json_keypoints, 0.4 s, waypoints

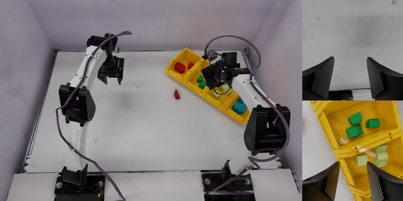R 432 -282 138, 62 16 -77, 45 -88 18, 48. L 440 186 134, 19 -5 -98, -6 -100 4, 60. Camera -149 25 952, 51 -2 -86, -2 -100 1
{"right": {"points": [357.4, -301.8, 230.0, 416.8, -252.8, 131.9, 446.9, -312.0, 143.8]}, "left": {"points": [417.8, 191.9, 252.1, 438.1, 146.5, 135.8, 442.6, 226.1, 132.9]}}

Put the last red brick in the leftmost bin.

{"right": {"points": [365.8, -148.8, 203.7, 411.6, -99.1, 98.9, 431.3, -163.9, 98.7]}, "left": {"points": [417.9, 191.8, 252.0, 438.1, 146.3, 135.7, 442.6, 226.2, 132.8]}}
